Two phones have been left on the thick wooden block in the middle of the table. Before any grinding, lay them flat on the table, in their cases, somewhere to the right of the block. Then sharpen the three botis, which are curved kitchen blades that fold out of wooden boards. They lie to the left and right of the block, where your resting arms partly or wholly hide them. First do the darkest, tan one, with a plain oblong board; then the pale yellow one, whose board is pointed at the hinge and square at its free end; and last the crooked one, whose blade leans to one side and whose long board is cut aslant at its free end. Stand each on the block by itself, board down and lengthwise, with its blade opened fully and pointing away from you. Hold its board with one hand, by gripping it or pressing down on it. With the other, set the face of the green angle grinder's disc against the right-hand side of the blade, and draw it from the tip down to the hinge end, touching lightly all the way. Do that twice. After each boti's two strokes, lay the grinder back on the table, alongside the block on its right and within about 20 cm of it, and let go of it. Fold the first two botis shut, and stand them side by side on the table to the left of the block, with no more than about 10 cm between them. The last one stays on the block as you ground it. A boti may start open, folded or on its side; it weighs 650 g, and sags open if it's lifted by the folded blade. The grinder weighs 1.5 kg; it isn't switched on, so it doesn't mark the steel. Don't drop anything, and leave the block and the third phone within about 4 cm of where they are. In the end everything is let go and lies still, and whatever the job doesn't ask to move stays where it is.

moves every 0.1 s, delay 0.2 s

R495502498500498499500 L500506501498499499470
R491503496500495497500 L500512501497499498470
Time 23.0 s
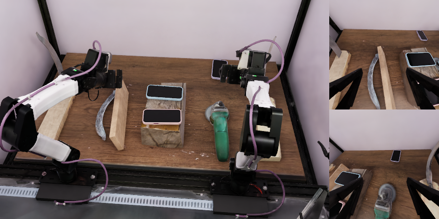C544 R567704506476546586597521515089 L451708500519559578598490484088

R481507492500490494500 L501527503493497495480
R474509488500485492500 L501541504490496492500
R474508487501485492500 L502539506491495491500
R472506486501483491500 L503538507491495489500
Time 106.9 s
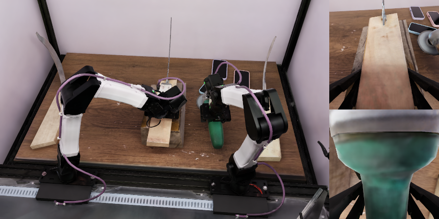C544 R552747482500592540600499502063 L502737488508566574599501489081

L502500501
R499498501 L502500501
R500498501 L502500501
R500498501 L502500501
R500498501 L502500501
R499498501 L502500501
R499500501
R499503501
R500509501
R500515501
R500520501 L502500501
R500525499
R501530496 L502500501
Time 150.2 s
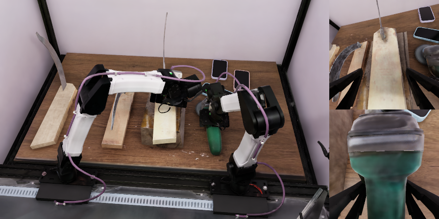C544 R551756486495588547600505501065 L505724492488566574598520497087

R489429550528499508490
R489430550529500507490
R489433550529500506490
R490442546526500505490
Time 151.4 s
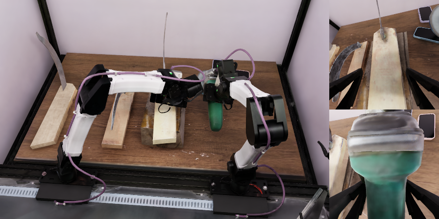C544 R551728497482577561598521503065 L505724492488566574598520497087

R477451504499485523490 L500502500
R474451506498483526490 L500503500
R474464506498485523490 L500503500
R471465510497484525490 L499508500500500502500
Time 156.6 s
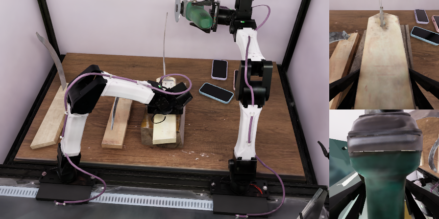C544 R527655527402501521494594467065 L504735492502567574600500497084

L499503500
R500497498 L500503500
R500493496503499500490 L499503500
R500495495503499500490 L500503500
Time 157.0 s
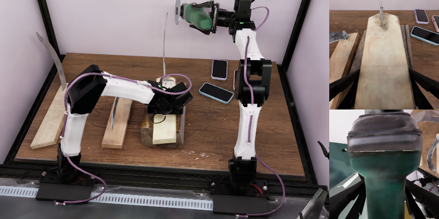C544 R527658529402502521494593464065 L504735492502567574600500497084

R500498495503499500490 L500503500
R500501495503499500490 L500503500
R500504495503499500490 L500503500
R500504495 L499503500
R500505495 L500503500
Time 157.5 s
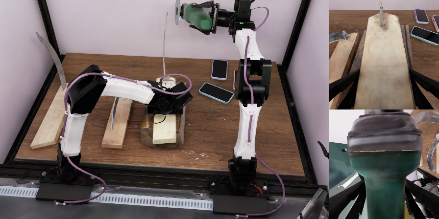C544 R527658529402502521494594465065 L504735492502567574600500497084

R500503494 L499503500
R500501494 L499503500
R500501494 L499503500
R500501494 L500503500
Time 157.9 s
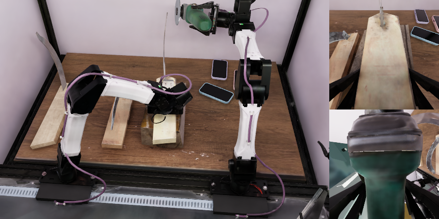C544 R527659530402502521494594466065 L504735492502567574600500497084

R500500494 L499503500
R500497493 L499502500
R500492493 L500502500
R500490493 L500502500
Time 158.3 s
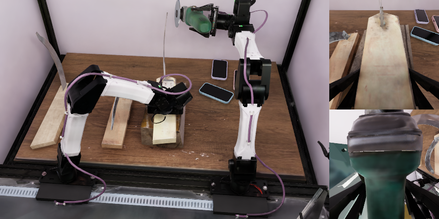C544 R527662530402502521494593465065 L504735492502567574600500497084

R500489493 L500503500
R500490493 L499502500
R500491494 L500502500
R500494497 L500502500
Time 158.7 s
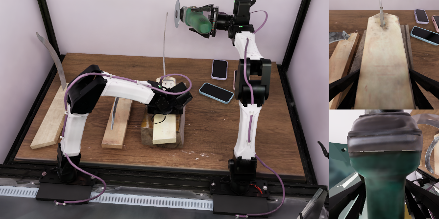C544 R527661529402502520495594465065 L504735492502567574600500497084

L500502500
R501503504 L500502500
R501505506 L500502500
R501505507 L500502500
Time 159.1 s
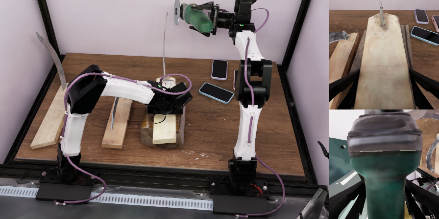C544 R526658527402501518495595468065 L504735492502567574600500497084

R501505506 L500502500
R498505504500503500490 L500501500
R495504501501504500490 L500500500
R489506499504508500490
R482506497506511500490
R477501494508510500490
R473492493511508500490
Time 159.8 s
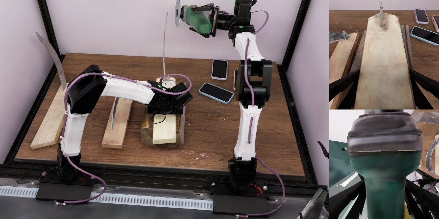C544 R527661528403502524493594466065 L504735492502567574600500497084

R474484492514504500490
R478480493515503500490
R480479493515501500490
R483479494514501500490
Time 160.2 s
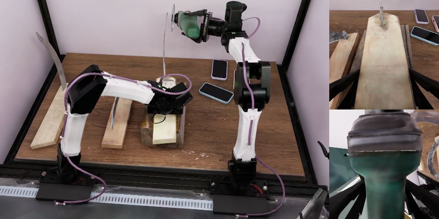C544 R519665527405503530492593465065 L504735492502567574600500497084

R483481494514501500490
R482481494514500500490
R486485494513500501490
R489489494513499501490
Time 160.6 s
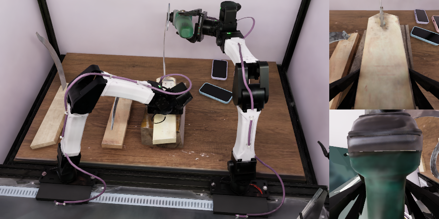C544 R515664527405503532491594466065 L504735492502567574600500497084

R489497494512499501490
R489504495511498501490
R489510495510497501490
R489512495509497501490
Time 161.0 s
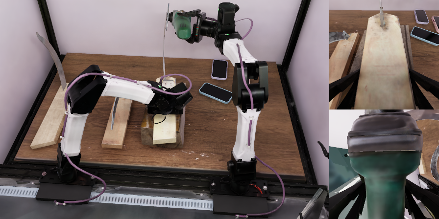C544 R514666528406502534491594467065 L504735492502567575600500497084

R489512495510497502490
R490512496509497502490
R490513496509497502490
R489514496508497501490
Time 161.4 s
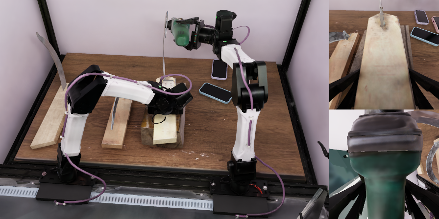C544 R513674528406503534491593465065 L504735492502566575600500498084

R489515496507496501490
R489517496506496500490
R489519495505496500490
R489522493503496500490
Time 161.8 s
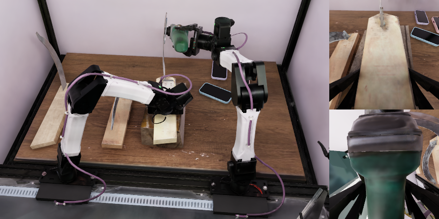C544 R512680527406504533491593464065 L504735492502566575600500498084

R488525491502495500490
R488525488501495500490
R488522485501494500490
R488518481501494500490
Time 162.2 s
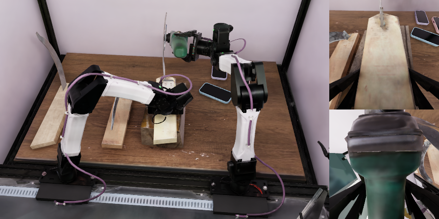C544 R512687526406506533491591460065 L504735492502566575600500498084

R488513477501493500490
R488508473502493501490
R488503468502493501490
R488498464503492502490
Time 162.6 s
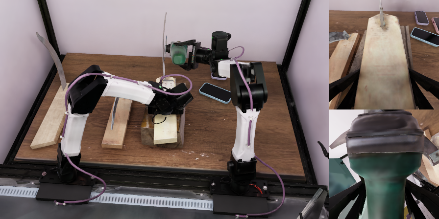C544 R511696524406510533492588453065 L504735492502566575600499498084

R487493466504491502490
R487490470505491503490
R490489475506491503490
R493490477506491503490
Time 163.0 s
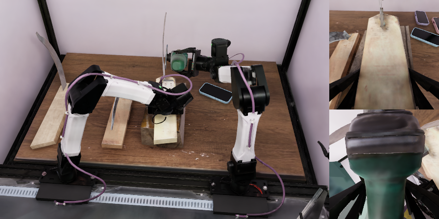C544 R511701518407512534493585448065 L504735492501566575600500498084

R503491479505490503490
R513492482505490502490
R517485488508489502490
R521480496510490502490
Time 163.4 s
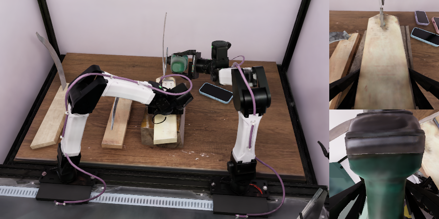C544 R512702515406513533493584446065 L504735492501566575600500498084

R515469507515492502490
R506458516519492502490
R497454517520491502490
R495450519522489502490
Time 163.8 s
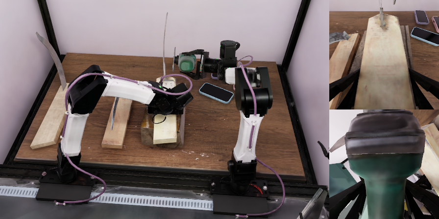C544 R520700517407512535491584446065 L504735492502566575600501497084

R497455518519489501490
R498468515515490501490
R503467513512491500490
R506466509510491500490
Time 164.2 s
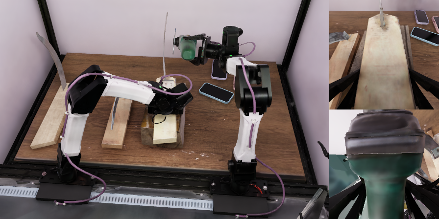C544 R520685523406505533491591459065 L504735492502566575600501497084

R505470507508491500490
R505469505508492500490
R504474503506492499490
R503480503503492499490
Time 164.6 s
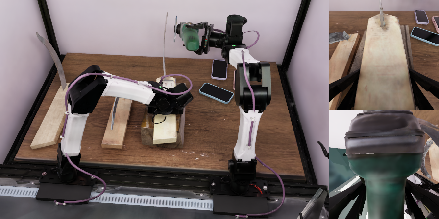C544 R522675525405502530492594466065 L504735492502566575600501497084

R502487505502494499490
R503492507501495499490
R503497509500496499490
R503499511500497500490
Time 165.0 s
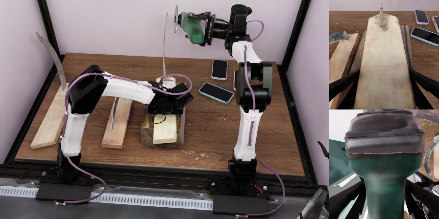C544 R523665524403501524493595471065 L504735492502566575600501497084

R503500512
R503500512500498500490
R502497511
R502495510501497500490
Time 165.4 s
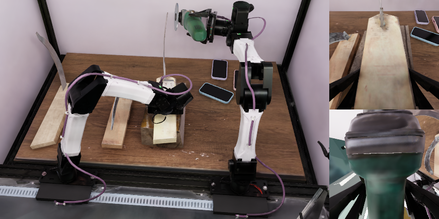C544 R524663523402501522494595470065 L504735492502566575600501497084

R502497510
R501501510
R500506511
R500509513
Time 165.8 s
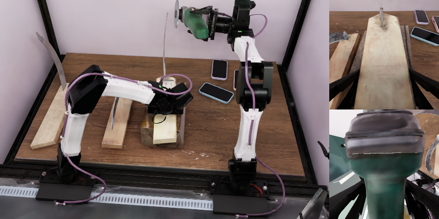C544 R525660523402500519494596472065 L504735492502566575600501497084

R500509514
R500509514
R500506510
R500502505
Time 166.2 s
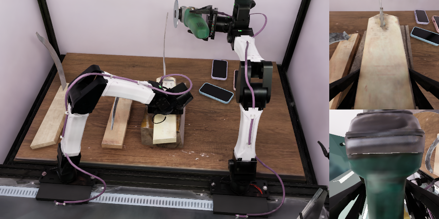C544 R525661524402500518495596472065 L504735492502566575600501497084

R500496500
R500492497
R500493496
R500495496
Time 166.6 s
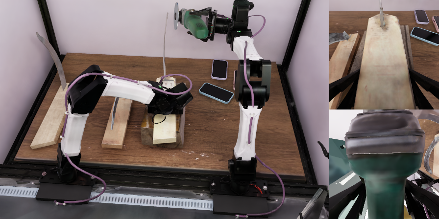C544 R525663527402501519495595469065 L504735492502566575600501497084

R500496496
R500497496
R500497497
R500497497
R500497497
R497497496503503500490
R493497496505505500490
R488495494506507501490
R482495491508508501490
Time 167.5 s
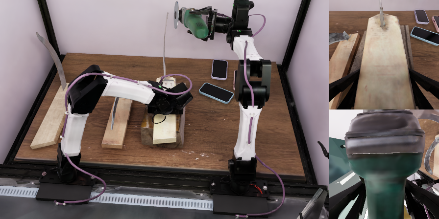C544 R525662527402500519494595470065 L504735492502566575600501497084

R479495491508505501490
R476494491508502500490
R477494493509501500490
R480495495509502500490
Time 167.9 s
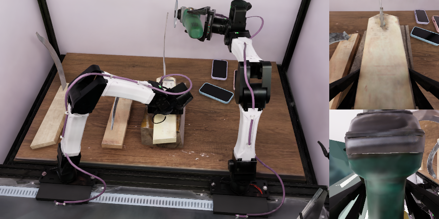C544 R522662526403500526492595471065 L504735492502566575600501497084

R483495496508502500490
R484494497508502500490
R486497496508501500490
R487500496507501500490
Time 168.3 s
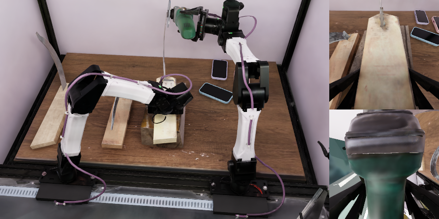C544 R516661526403499526492596473065 L504735492502566575600500497084

R489507496507500501490
R490515496506499501490
R490523497506499501490
R489527497504498501490
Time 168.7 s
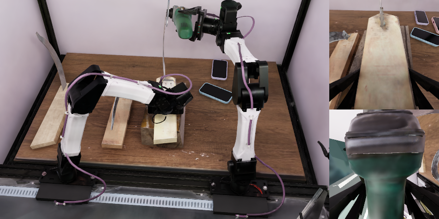C544 R514662527404499528491596474065 L505735492502566575600499498084

R489527496504498501490
R489527496504497501490
R489528496504497501490
R489530495502496501490
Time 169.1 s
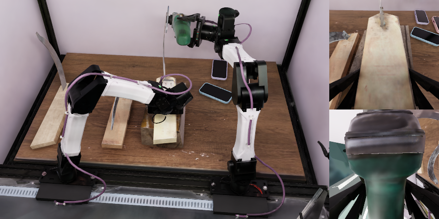C544 R514669527404499529491596472065 L504735492502566575600500498084

R488533495501496500490
R488536494500496500490
R487538493499495499490
R487540492498495499490
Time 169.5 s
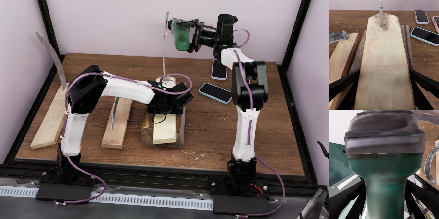C544 R513675527404499529491595472065 L504735492502567575600500498084

R487540489497494499490
R488540487497494499490
R488539484497494499490
R489536481497493499490
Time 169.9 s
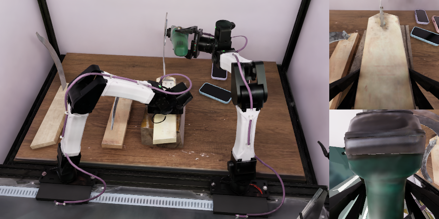C544 R512682526404502529491594466065 L504735492502567574600500497084

R489532476497493499490
R489527472498493500490
R489521467499493500490
R490515464500492501490
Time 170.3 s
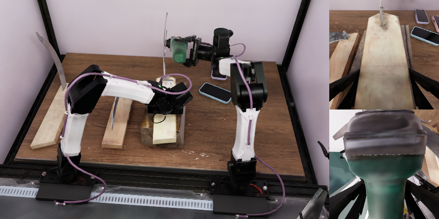C544 R512692524404505529493591459065 L504735492502567574600500497084

R489506462501491501490
R489500463502491502490
R492498466503490502490
R495499468503490502490
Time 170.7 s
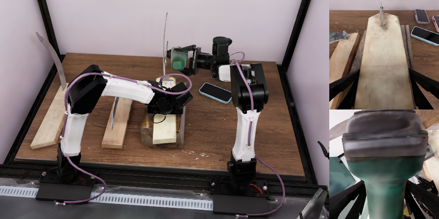C544 R512699519405509530493588453065 L504735492502567574600500497084

R505499471502490502490
R515500473502489502490
R527499473501488502490
R539498474500488502490
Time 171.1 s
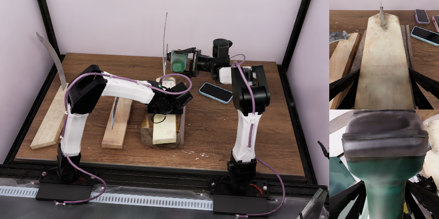C544 R512699516405509529493587451065 L504735492502567574600500497084

R531500476501490502490
R524501473501488502490
R514503468501484502490
R507504461500480501490
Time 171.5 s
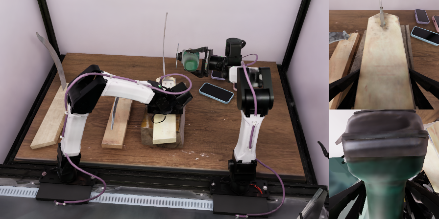C544 R524697516405508530491586450065 L504735492502567574600500497084

R504503456500478501490
R507499458502481499490
R510494460504483499490
R511495460506484497490
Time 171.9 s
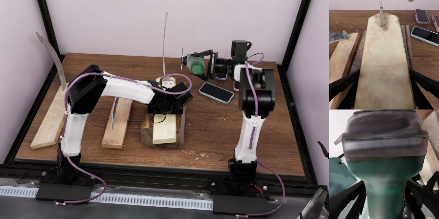C544 R529700512404513526498585448065 L504735492502567574600500497084

R512504461504486496490
R512517460500487493490
R512528461496488492490
R511533463494489492490
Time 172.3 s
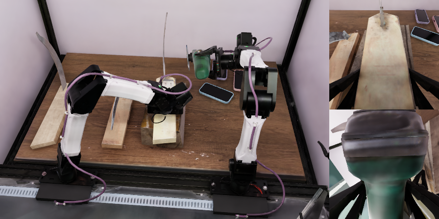C544 R534697508407527524517591462065 L504735492502567574600500497084

R508530465493490493490
R505524468495489495490
R503520470497490496490
R502518470498490496490
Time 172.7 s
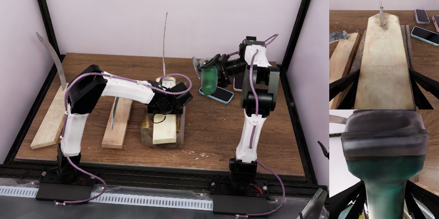C544 R542708502418553522546583468065 L504735492502567574600500497084

R500517469498491495490
R498519466498491495490
R495523463498491495490
R492529463497491494490
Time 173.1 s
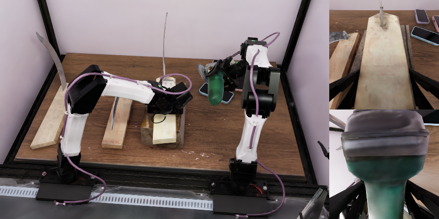C544 R550715501433570524567571478065 L504735492502567574600500497084

R490534466497491492490
R487538470498491490490
R485540472499491489490
R484542474499491488490
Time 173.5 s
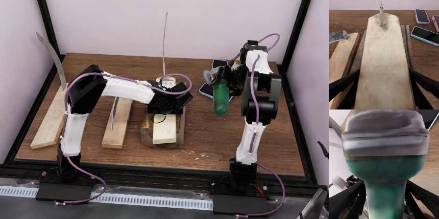C544 R555720495449582527582556485065 L504735492502567574600500497084

R485543476500492487490
R487545479501493485490
R490546481501495483490
R491538485499496489490
